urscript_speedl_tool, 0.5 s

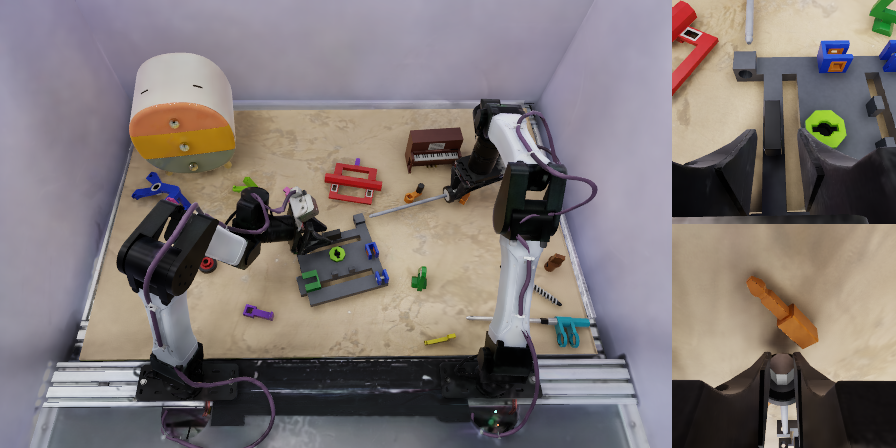R 310 937 616, 2 100 -4, 30 -5 -95, 18. L -23 916 485, 93 28 24, 27 -7 -96, 34. Camera 966, 0 87 49, 100 0 0

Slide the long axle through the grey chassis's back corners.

speedl(in_tool([0.000, 0.000, 0.000, 0.00, 0.00, 0.00]), a=5) # right
rq_move(255) # right
speedl(in_tool([-0.016, 0.001, 0.026, 0.00, 0.00, 0.00]), a=5) # left
rq_move(156) # left
